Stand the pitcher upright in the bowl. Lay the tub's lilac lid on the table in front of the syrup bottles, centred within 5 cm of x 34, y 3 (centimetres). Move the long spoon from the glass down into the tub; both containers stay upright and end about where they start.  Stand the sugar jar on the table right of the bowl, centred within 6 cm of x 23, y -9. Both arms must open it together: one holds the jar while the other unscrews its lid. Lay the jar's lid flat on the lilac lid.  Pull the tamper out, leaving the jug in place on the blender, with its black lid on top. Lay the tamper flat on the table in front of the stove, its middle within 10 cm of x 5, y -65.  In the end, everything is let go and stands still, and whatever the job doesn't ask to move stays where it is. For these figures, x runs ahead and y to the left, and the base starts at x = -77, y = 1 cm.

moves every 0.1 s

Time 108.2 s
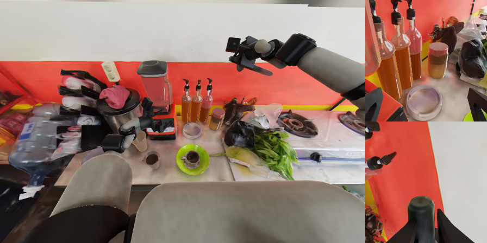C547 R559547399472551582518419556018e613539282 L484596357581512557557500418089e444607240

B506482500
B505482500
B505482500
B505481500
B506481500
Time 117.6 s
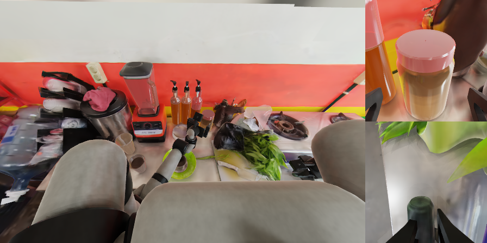C546 R642656304484599500498500600018e620540257 L532633375557521579581500442089e464612260

R500499500500500500520 L515513521
R499499500500500500517 L514510519
L511502514
L509503513
R500484499 L509505513
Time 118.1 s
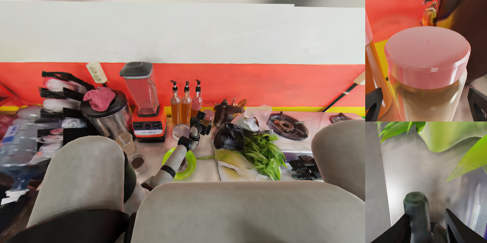C546 R642655304484599500498500600035e620539256 L537638383557521580581500442089e471610268

R500469499 L508504510
R503458500 L507503509
R507469501 L504501506
R502472500 L505502506
R493469501 L506503507
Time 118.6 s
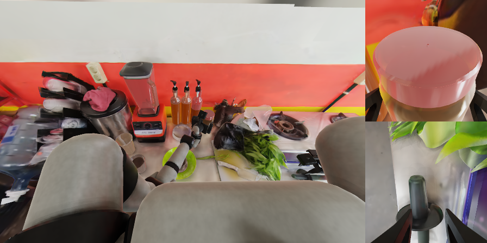C546 R641642305484599500498500600035e619529254 L540640387557521580581500442089e475608272

R490462504 L507504509
R500471504 L505501506
R494478507501500499511 L502499503500500499460
R482482512501500500511 L500499500500500499460
R475477519503499501507 L499501499500500500460
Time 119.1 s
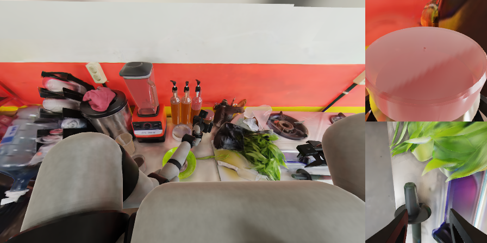C546 R636631309484599501498498600044e617521251 L541640389557520580581500442084e477607275

R487482512 L500501499499500500460
R489486511502500500510 L500501499499500500460
R481488515502500500510
R471485522503498501506
R482489515
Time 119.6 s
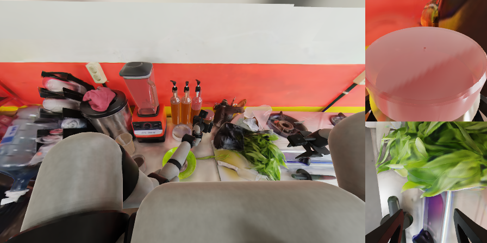C546 R627625317483598506496493600054e616518250 L541640389557520580581500442084e477607275

R484490515501500501510
R479488520502500501510
R469484527504498502506
R479489518503498501500
R481490516502499501510
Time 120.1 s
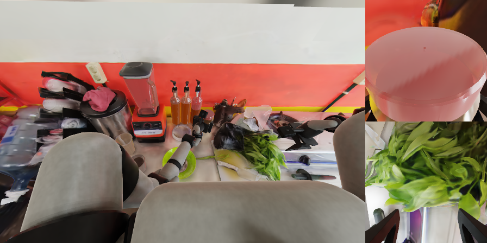C546 R617620326482598510496489599064e616518250 L541640389557520580581500442084e477607275

R478488520503499500510
R470483527504498501506
R479488518503498501500
R481489516502499501510
R477488519502499501510
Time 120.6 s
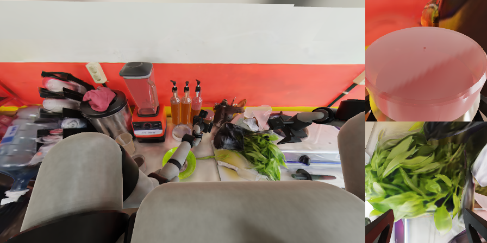C546 R608616335482597514496485599077e617519251 L541640389557520580581500442084e477607275

R470485524503498502507
R478489517503498501500
R484492512502499501510
R486491512501499500510
R485490513502499500506
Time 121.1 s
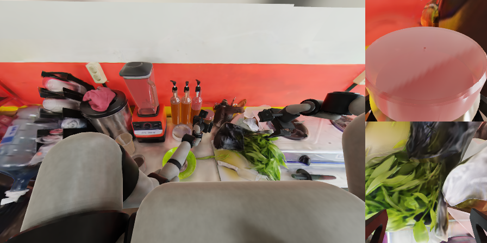C546 R600612342480597517495481598089e617522254 L541640389557520580581500442084e477607275

R485491511
R489494508
R491493507501499501500
R492493506
R492494506
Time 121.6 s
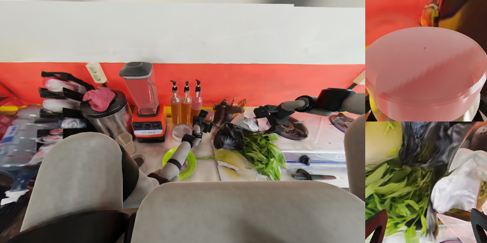C546 R595610346479596519495479598089e617524255 L541640389557520580581500442084e477607275

R491494506501499500500
R491494506
R494495504
R497496502
R499496500
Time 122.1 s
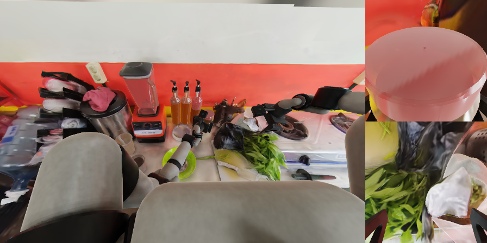C546 R593609348479596520495479598089e618525256 L541640389557520580581500442084e477607275

R498496500
R498497500
R499497500
R499498500
R500498500
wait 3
L496489489
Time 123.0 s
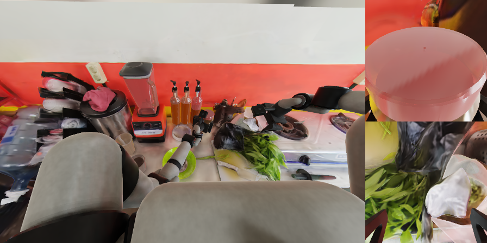C546 R593609348479596520494479598089e618524256 L541640389557520580581500442084e477607275

L492479479
L491478476
R485498500499499501500 L492483476503499499490
R470498500497498502500 L491483474504499498490
R458498501496497503500 L492487468503500498490
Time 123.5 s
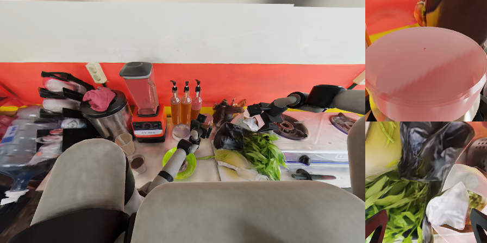C546 R586608347478596516493482598089e618526258 L536638374557524579581499442084e467612261

R473499501498498502500 L495491480
R475498502498499502500 L494490481
R470498501497499502500 L492484477503499498490
R460497501496498503500 L491486469503500498490
R472498501498498502500 L496492479
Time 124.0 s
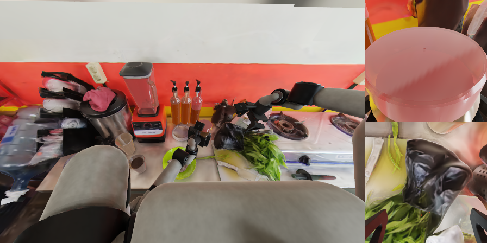C546 R571608348473596510491487599089e617531263 L532639361557524578581499441084e459613250

R475498501498498502500 L493492481
R470499500497498502500 L491486478503499498490
R461499501496498503500 L490487470503499497490
R472499500497498502500 L495491480503500498490
R473499500497498502500 L499494490503500498490
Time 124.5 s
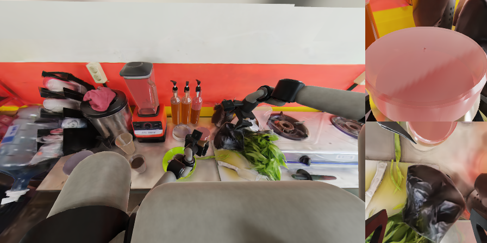C546 R558607348471595505489491599089e615537269 L528640349557525578581499441084e453613240

R468500498496499502500 L501494497504499498490
R459500498496498503500 L501499494503499498490
R472500498497498502500 L501498496503500498490
R474499499497498502500 L501499498e505501494
R470500499496498502500 L501501500e507501495
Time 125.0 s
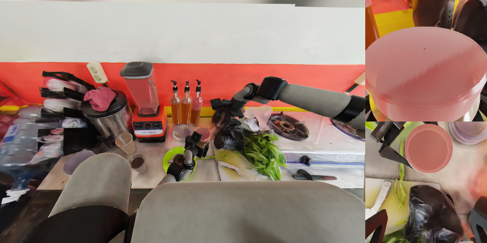C546 R544606348468595499487496599089e612542276 L528640348557521579581499442084e454613238

R464501498496498502500 L501503500
R472501498497498502500 L501501500
R484508499
R492515499
R492518497
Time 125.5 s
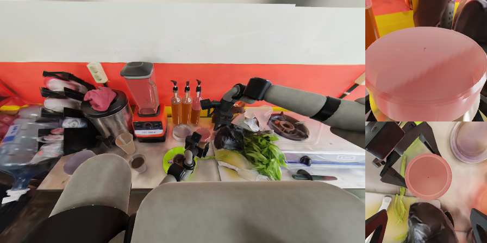C546 R532605351466594496485499599089e605544285 L525638351557520579581499442084e452611241

R492516498
R494514498
R495512498
R496511498
R496511498498500500500
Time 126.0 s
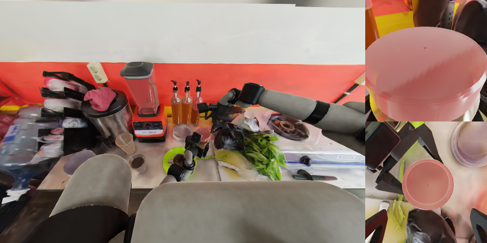C546 R529610351466594496485499599089e603547287 L525638351557519580581499442084e452611241

R496512498
R496511497
R497508496
R499505497
R499504498
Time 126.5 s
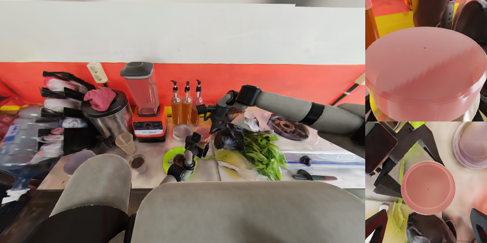C546 R528612351466594495484500599089e602549287 L525638351557519580581499442084e452611241

R499504498
R499503499
hold
hold
hold
R496512499
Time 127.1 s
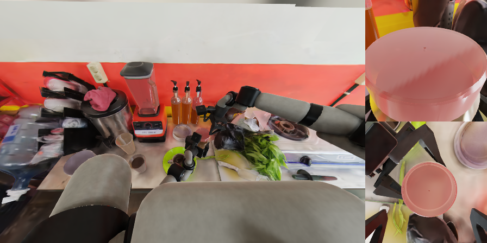C546 R528614351466594495485500599089e602550287 L525638351557519580581499442084e452611241

R493520499
R491523496499500501500
R492517499
R494512501
R496506500
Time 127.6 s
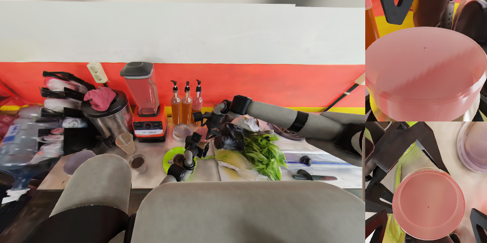C546 R525623350466594495486501599089e600555289 L525638351557519580581499442084e452611241

R496505499
R497505500
R496506499
R496506499
R495505499
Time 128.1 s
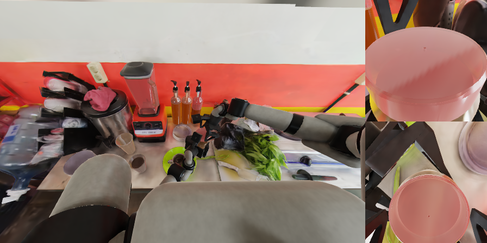C546 R524626350466594495486500599089e599557289 L525638351557519580581499442084e452611241

R495506499
R496504499
R498501500500500501460
R499498500500500501460
R499498500499499501460
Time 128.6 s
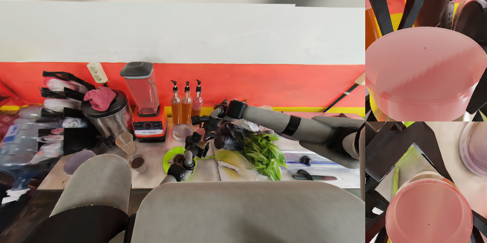C546 R523628350466594495486500599079e598558289 L525638351557519580581499442084e452611241

R499498500500499500460
R499498500500500500460
R499498500
R499498500
R499498500
R499498500
hold
R500499500500491500490
R500498500500483500490
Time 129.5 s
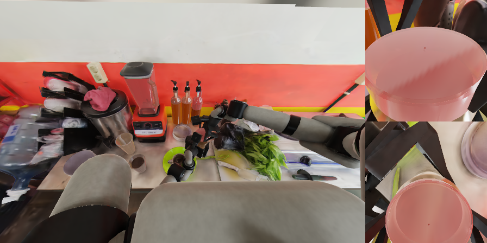C546 R523628350466594492479501598079e598558290 L525638351557519580581499442084e452611241

R499499498500479500490
R499499498501481500490
R499498498499482500490
R499498498498482499490
R499496499497482499490
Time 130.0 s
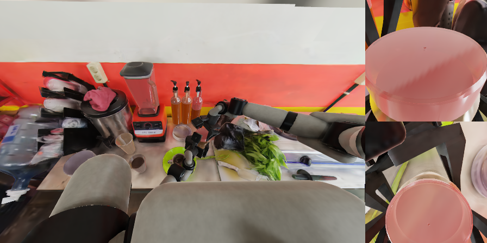C546 R523628350470594481449502586079e596557292 L525638351557519580581499442084e452611241

R499497499499482501490
R499497498503482503490
R501498498505482502490
R501498499503482500490
R500498498499482498490
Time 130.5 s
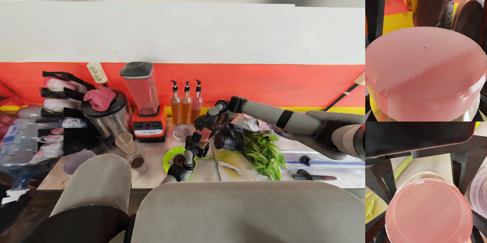C546 R523628350475594476426498567079e593557294 L525638351557519580581500442084e452611241

R500498498496484496490
R500497499497482497490e483489516
R500497499499480499490e482487516
R500497500500479500490
R501497500500480500490
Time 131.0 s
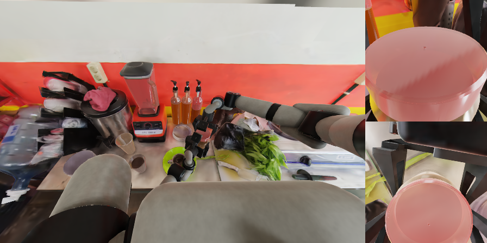C546 R523628349487594467408501539079e585556301 L525638351557519580581499442084e452611241

R500498499500480499490e482490513
R501498499501479499490e480486513
R500497500501479500490
R500495500501488500490
R499494499500496500490
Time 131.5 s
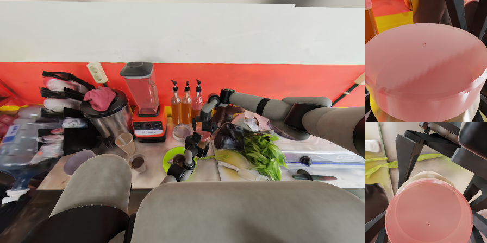C546 R524627349496594466401501513079e578553305 L525638351557519580581499442084e452611241

R501492500e495479504
R501492500e494475504
R501493500
R501496501
hold
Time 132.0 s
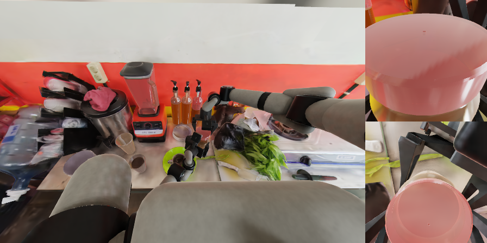C546 R524625349497594466401501512079e576547307 L525638351557519580581499442084e452611241

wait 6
R501492500
R501486500
R498474502500503500490
R497466505501505499490e498466499
R499476512501513498490e497468499
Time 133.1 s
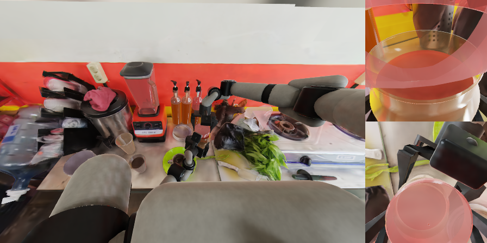C546 R521616349494593465401500516079e576540306 L525638351557519580581499442084e452611241

R496487518502519498490
R492497515501521499490
R492502511500520499490
R492501512500520499490
R492499514501520500490
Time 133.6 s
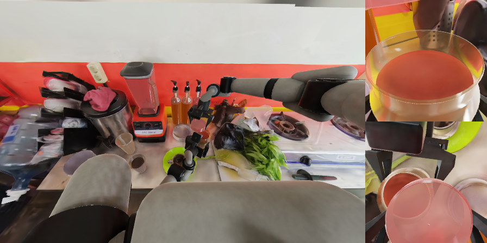C546 R516615356483594469413500549079e576536306 L525638351557519580581499442084e452611241

R492499514501520500490
R493500514500520499490
R493500514500521499490
R490500514501520499490
R489500512501519500490
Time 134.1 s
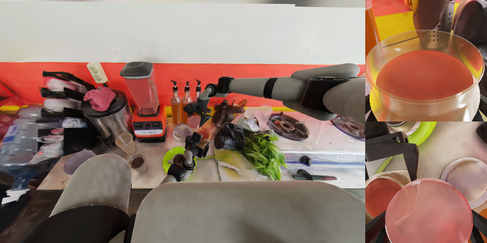C546 R512616363474594478436500577079e576535306 L525638351557519580581499442084e452611241

R489499513500519500490
R488499512500519500490
R487499513500520500490
R487499512500519500490
R487500512500519500490
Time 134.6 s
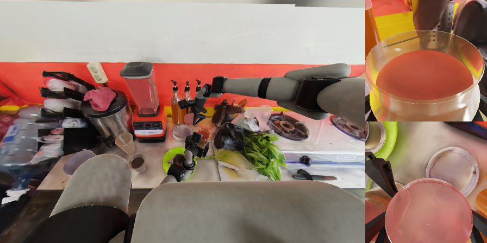C546 R507617369468594488467501594079e573536307 L525638351557519580581499442084e452611241

R487500512500519500490
R486500512500519500490
R486501512500520501490
R488504510500520501490
R490508509500520500490
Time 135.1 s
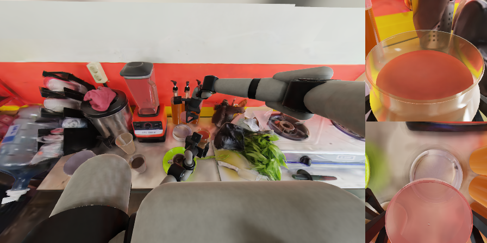C546 R502618375466594499497500600079e568538309 L525638351557519580581499442084e452611241

R489511510499520500490
R487515507499518501490
R489517505499516501490
R492517502499513501490
R495514502499510500490
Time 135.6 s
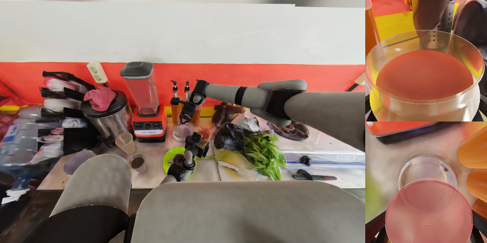C546 R498626379468594510527499596079e562546311 L525638351557519580581499442084e452611241

R496510501499508500490
R496507501499507501490
R496507501499506501490
R498508501499506500490
R497507500499506500490
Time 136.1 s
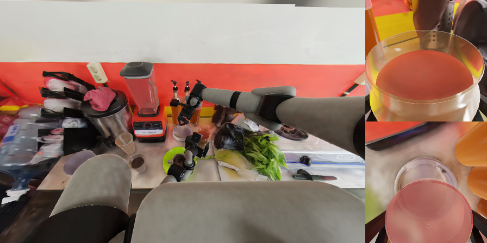C546 R497630380469594514537499593079e559550311 L525638351557519580581499442084e452611241

R497506500499506501490
R498504500499504501490
R500502499
hold
hold
